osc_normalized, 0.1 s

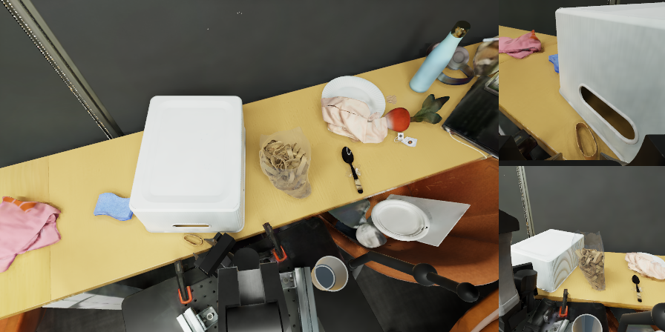R 323 103 26, 67 70 -25, 72 -70 -1, 43. Camera 150 0 827, 45 -7 -89, -15 -99 0

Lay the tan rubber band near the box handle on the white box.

[0.011, 0.010, -0.025, 0.000, 0.000, 0.000, -0.18]
